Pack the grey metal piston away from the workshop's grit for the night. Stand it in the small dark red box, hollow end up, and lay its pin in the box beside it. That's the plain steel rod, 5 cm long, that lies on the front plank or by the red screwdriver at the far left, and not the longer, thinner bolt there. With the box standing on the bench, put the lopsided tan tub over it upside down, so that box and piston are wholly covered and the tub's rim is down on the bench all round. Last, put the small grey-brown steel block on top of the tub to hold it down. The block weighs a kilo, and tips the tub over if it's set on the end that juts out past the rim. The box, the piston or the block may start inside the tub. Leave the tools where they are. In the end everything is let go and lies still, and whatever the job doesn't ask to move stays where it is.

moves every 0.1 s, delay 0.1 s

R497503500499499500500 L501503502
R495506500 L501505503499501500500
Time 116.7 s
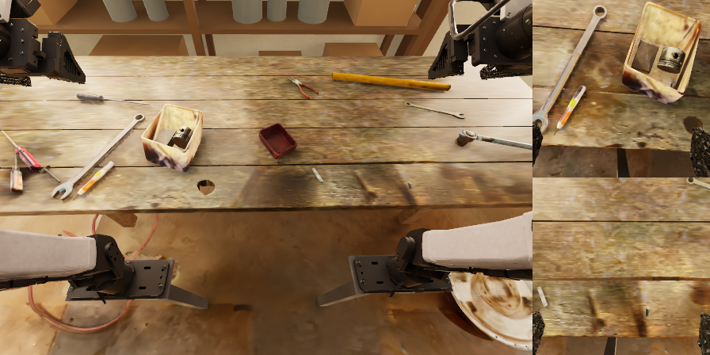C557 R586561346499586550600501501094 L408563341499588548600498505094

R488515499496497499494 L503512507497502501500
R481523499494496499494 L505516512496503502500
R476527499494495498492 L507525518494504503492
R475528499494495497494 L507529521493504504492
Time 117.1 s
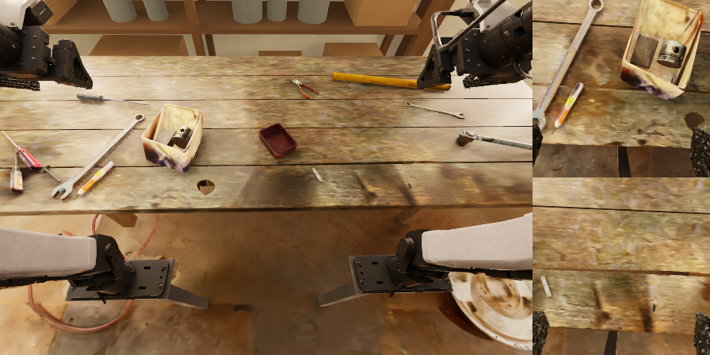C557 R580569345496590543600501507086 L409568343500591542600499501091

R475529499495496497491 L507531522493504504491
R475528499495496497494 L507531523494503504495
R476528499495497497492 L507530523494503505493
R476528500495497497494 L507530523494503505495
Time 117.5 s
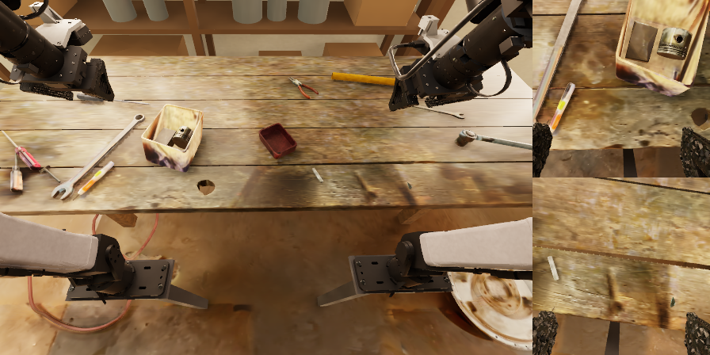C557 R571580344494594533599500516075 L413579348500594533600502495080

R475531500495496497492 L507530523494503505493
R475533501493496496494 L507532522493503504500
R474535502492496496491 L507532522493503504494
R474536503492496496494 L507533521493503504500
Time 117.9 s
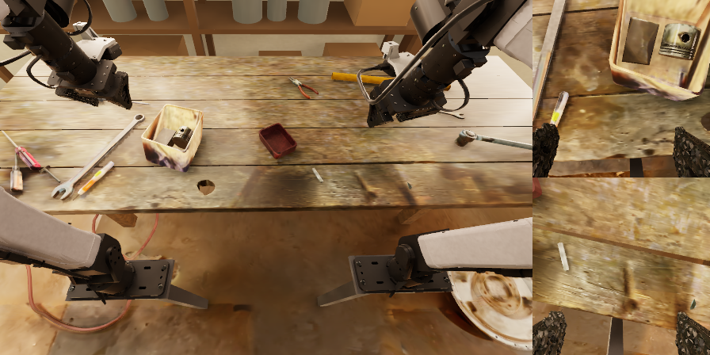C557 R563588343494596526597499523066 L415588354498597526599505490072

R474536501492497497492 L508533521492504505493
R474536500492496497494 L508533520492504505495
R474536500492496497491 L508532520492504505493
R474537499492496497494 L508529522493504504500
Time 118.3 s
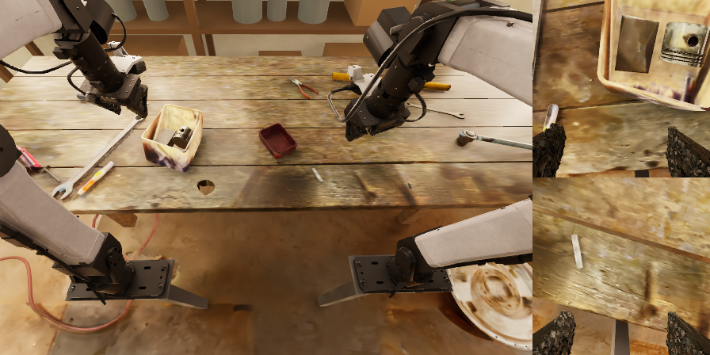C557 R553599342495599516595500530055 L418600360495599515599507484064

R475535498492496497492 L507524522495504504494
R477531498493497497494 L507520521496504504500
R481526498494497497500 L506516517496504504500
R485522497495498498495 L505511514497504503500
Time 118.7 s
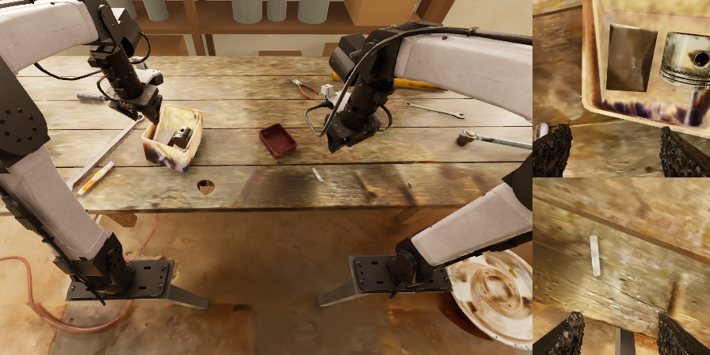C557 R545609342497600508593500537046 L421610365493599507598508480057

R489519496495499498500 L503508511498503503500
R491516495495499498500 L502506508498503503500
R492515494495499498500 L502505507498503502500
R493513494495499499500 L503504507498503502500
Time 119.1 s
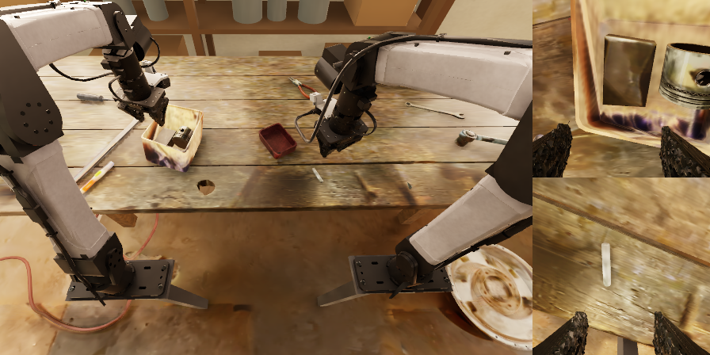C557 R541614343498600505592500539042 L422614368491599505597510478057

R495511494496500499500 L502503505498503502500
R495511494496500499500 L502503505498503502495
R495511493495499498500 L502504505498503502495
R495512493495499498500 L502504505498502502500
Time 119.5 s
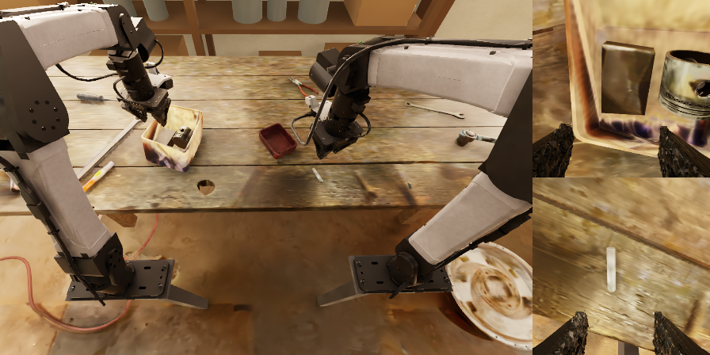C557 R539616343499600504592500540042 L422615369491599504597510477054

R497510493495500498500 L502503503498502502500
R498506494496500499500 L501500503
R499504494497500499500 L501499502
R499504494497500499500 L501498502
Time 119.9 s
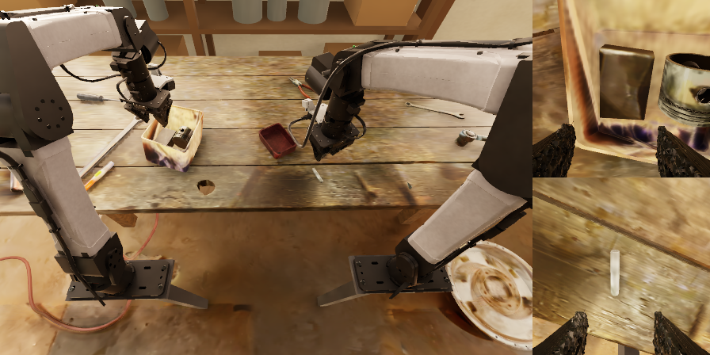C557 R538618343499600503591499541042 L423616370490599504597510477053

R499504494497500499500
R499504494497500499500
R499504495497501499500 L500500497
R500503495 L499501496
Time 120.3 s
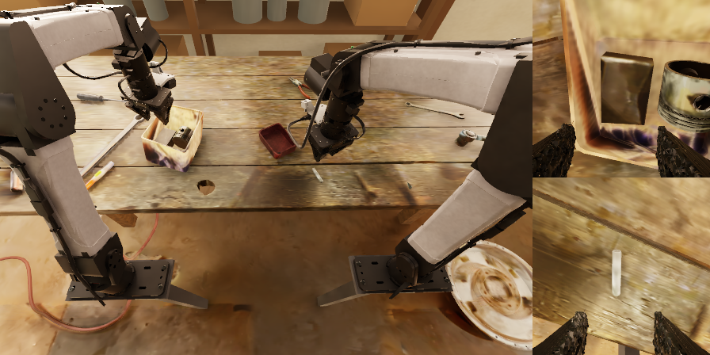C557 R538618343500600502591499541042 L423616372489599505596511476053

R501502496 L499501495
R501500496 L499500496
R501500496 L499500496
R501500497 L500500498
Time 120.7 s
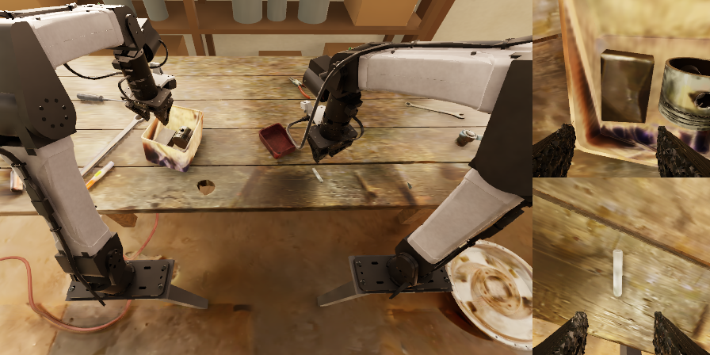C557 R538619342500600501592499540042 L423616371489599503596512475053

R501500497
R501500497
R501500497
R501500497
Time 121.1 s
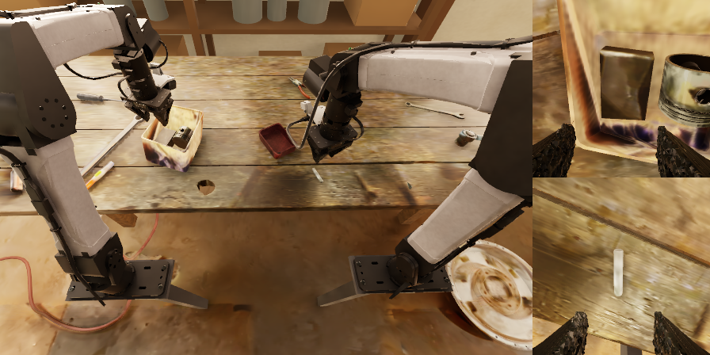C557 R538619342500600501592500540042 L423616371489599503596511475053

R501500498
hold
hold
hold
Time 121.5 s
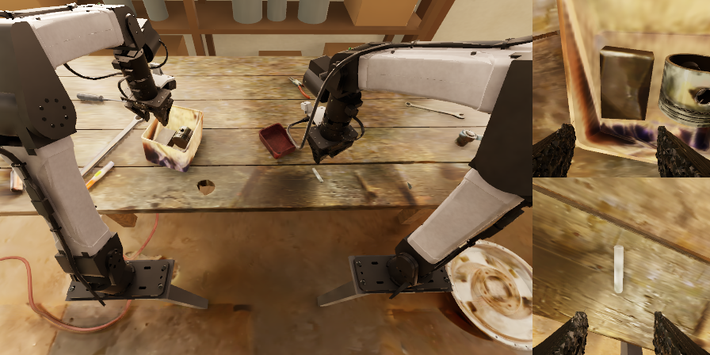C557 R538619342500600500592500540042 L423616371489599503596511475053

hold
R500502500 L500503500
R500504500 L500507500
R500509500 L501516501
R500514500 L501525501
R498521501 L501533502
R496524505502500502500 L501536503501501500500
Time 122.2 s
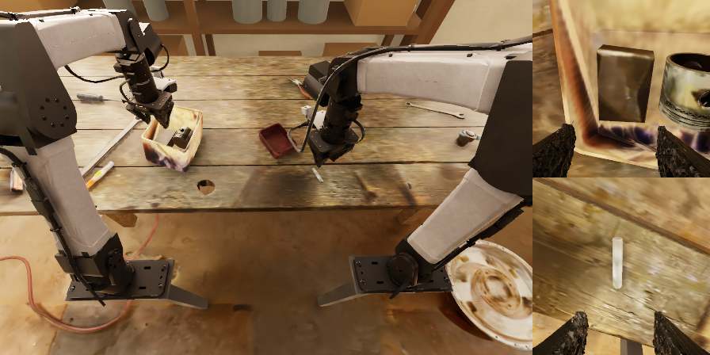C557 R539621339502600497592499540042 L423619370489599501596511475053

R494527509504500503500 L501533506
R493525511505500503500 L500528507504501500500
R493518512506500504500 L500520508504500500500
R492515513506500504500 L500516507504500500500
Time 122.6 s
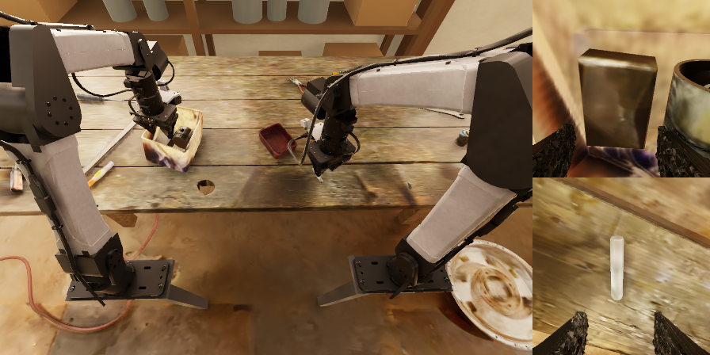C557 R540629338503600494591499540042 L423628369489599500596511474053

R492513513506500504500 L500515506503500500500
R493514512505500503500 L500515504
R494512511505500502500 L500514502
R494511511505500502500 L500513502
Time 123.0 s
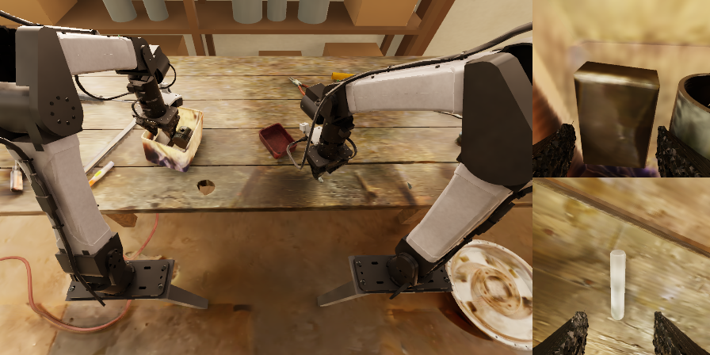C557 R539633338502600495591500540042 L423631371489599501596511474053

R495510510505500503500 L500513501
R495510510505500502500 L500513501501500499500
R496510509504500502500 L500513500
R495508510504500502500 L499511501
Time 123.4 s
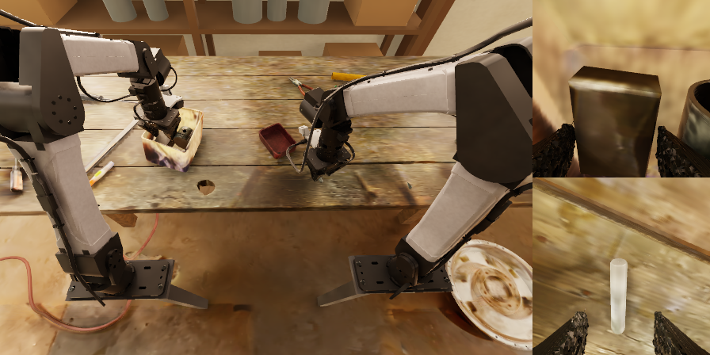C557 R539636338502600496591500541042 L423632371489599501596511474053

R495506510504500502500 L499510500
R496504509505500502500 L500509500
R496503509505500502500 L500509500
R496502508504500502500 L500508500
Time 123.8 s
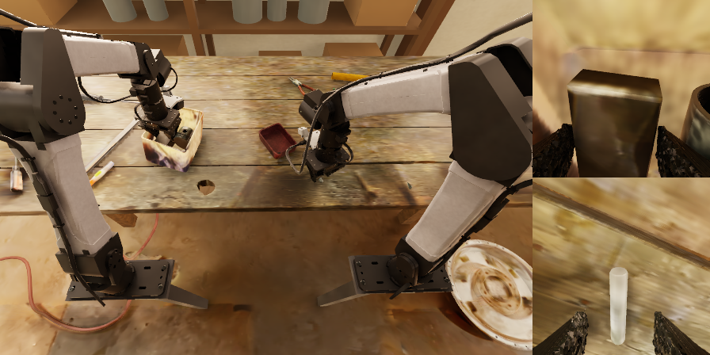C557 R539637339502600496591500541042 L423633371489599502596511475053

R496501509504500502500 L500509499
R496501508504500502500 L500507499
R497500506503500501500 L500505500
R499500503 L501502499
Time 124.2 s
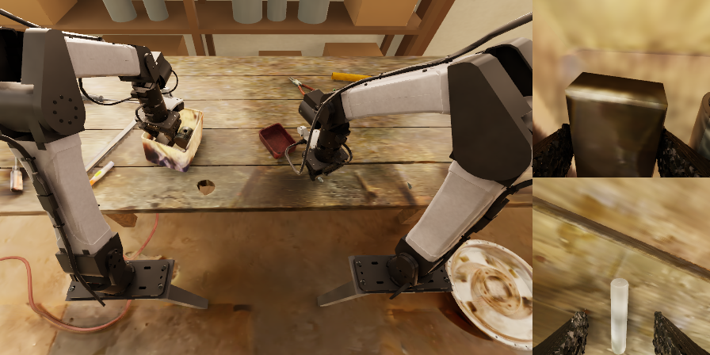C557 R538637340500600499591500541042 L423635371488599503596512475053

L502502499
L502501499
L502501499
L502501499
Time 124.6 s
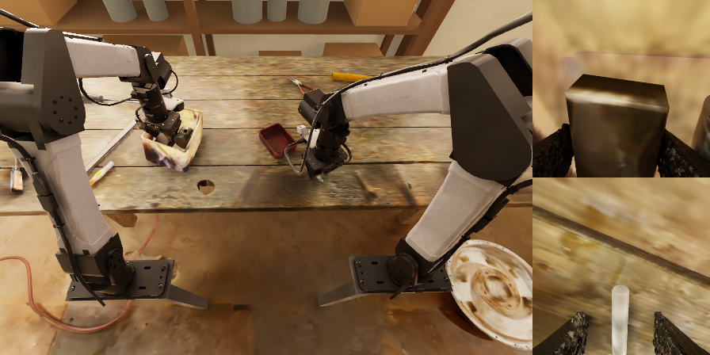C557 R538637341500600500591500541042 L423635371488599503596512474052

L502501499
L502501499
L502501499
L502501499
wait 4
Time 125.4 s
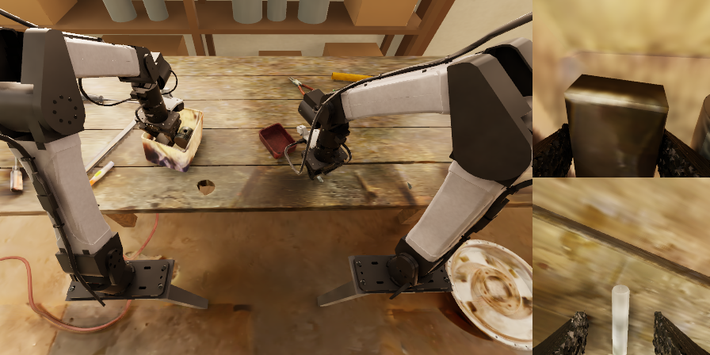C557 R538637341500600500591500541042 L423635371489599503596511475052

R500500500500500500460 L500500499500500499460
R501500500500500500460 L500500499500500499460
R501500500500500500482 L499500499500500500460
R500500500500500500493 L500500499500501500460
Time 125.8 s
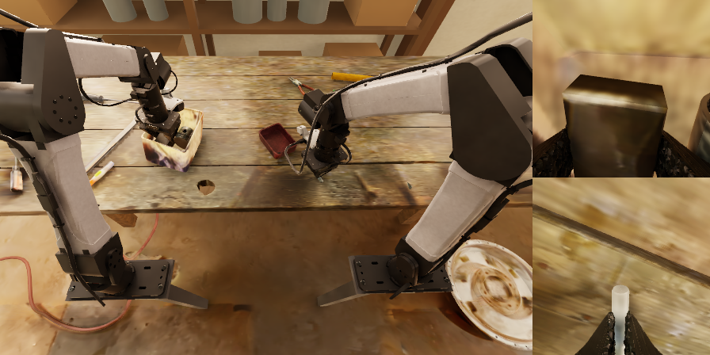C557 R538637341500600500591500541008 L423635371489599503596511475049

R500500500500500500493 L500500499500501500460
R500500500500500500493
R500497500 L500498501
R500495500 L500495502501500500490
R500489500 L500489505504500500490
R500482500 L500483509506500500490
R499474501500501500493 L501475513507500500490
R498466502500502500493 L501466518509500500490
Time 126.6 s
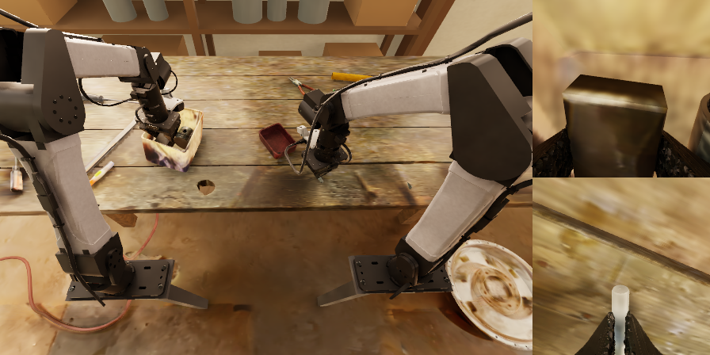C557 R538637340500600499591500541008 L423635371489599503596511475049

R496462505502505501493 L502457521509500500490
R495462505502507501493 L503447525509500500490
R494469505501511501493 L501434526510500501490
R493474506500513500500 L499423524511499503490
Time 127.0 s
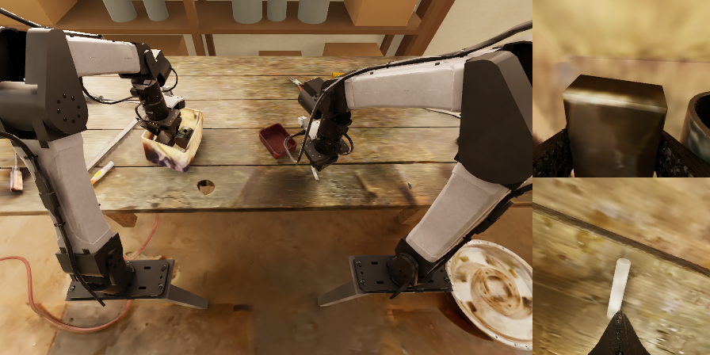C557 R536629342500600500594500535000 L425632374493600502596507474049

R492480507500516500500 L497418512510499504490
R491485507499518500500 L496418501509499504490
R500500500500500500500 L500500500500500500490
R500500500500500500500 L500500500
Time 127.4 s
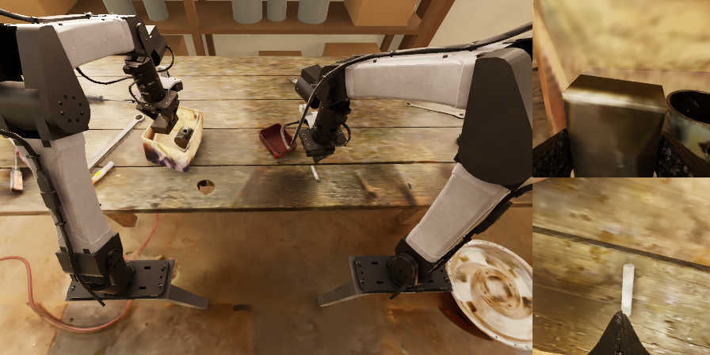C557 R534625345498600502597501524000 L425622376493600503596507474049

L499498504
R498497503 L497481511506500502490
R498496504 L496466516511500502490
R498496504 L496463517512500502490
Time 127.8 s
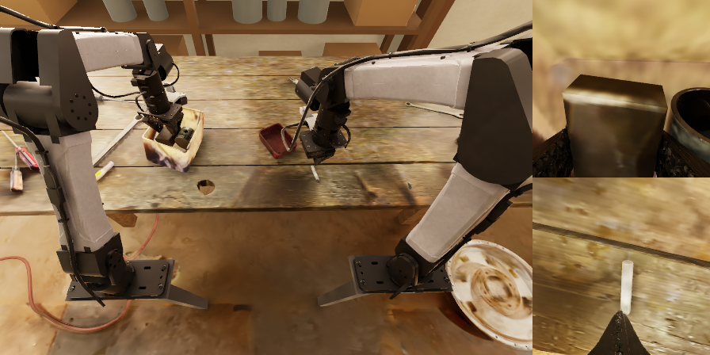C557 R535626344499600500597501524000 L426631373495600494596503473049

R498496504 L496463517512499502490
R498497504 L496460517512499502490
R498497504 L496456517512499502490
R498497503 L495448515511499502490
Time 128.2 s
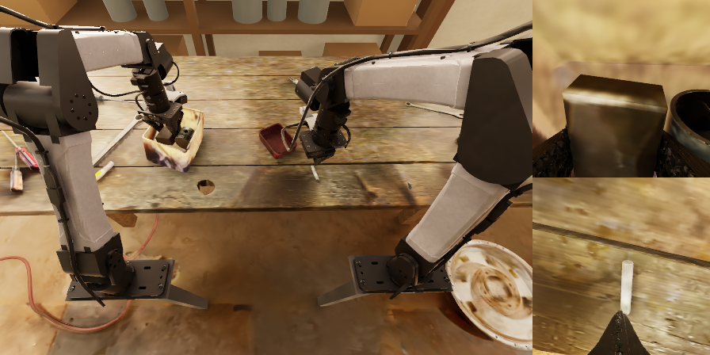C557 R535626344499600500597501524000 L426630374495600496596503473049

R498497503 L495441510509499503490
R498497503 L495433501507499503490
R498497503 L495428493505499503490
R499497503 L495441489504499503490
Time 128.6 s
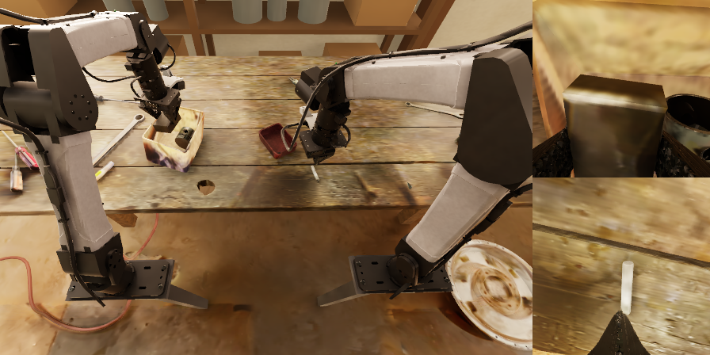C557 R534626344499600501597501524000 L427620379496600501596505473049

R499499502501500500514 L496443478504499503490
R500500501500500500506 L497444470505499503490
L499446461506499504490
R501502500 L501451453507499504490
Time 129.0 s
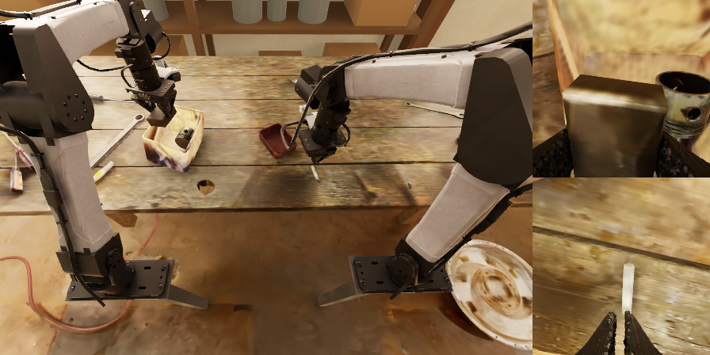C557 R534625344499600501597501524005 L426613375495600500596504473049

R501503500500500500507 L502462448507498505490
R502504499500500500507 L501472450507497505490
R502506499500500500510 L499483457508497505490
R503508499500500500507 L498489465510496506490
